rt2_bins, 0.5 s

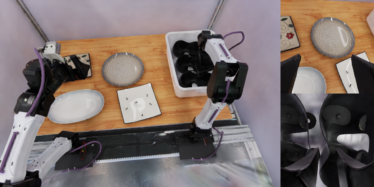R 337 -392 112, 3 -39 -92, -100 0 -4, 32. L 276 218 308, 91 -30 -28, -23 -94 25, 87. Camera -166 -18 847, 47 -3 -88, -8 -100 -1

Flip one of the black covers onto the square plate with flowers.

0 128 128 112 128 128 128 164 142 118 133 90 143 112 0
